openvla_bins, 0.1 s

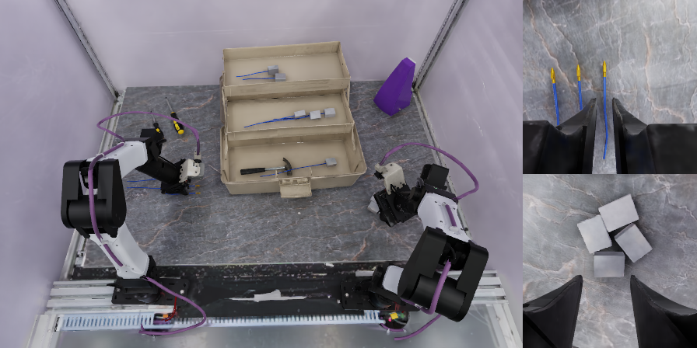R 371 110 966, -21 4 98, 86 -47 21, 49. L -232 48 1031, 60 39 70, 1 87 -49, 14. Camera 943, -2 -50 -86

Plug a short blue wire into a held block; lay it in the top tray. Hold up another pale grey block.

128 128 128 128 128 128 138 128 128 128 128 128 128 40
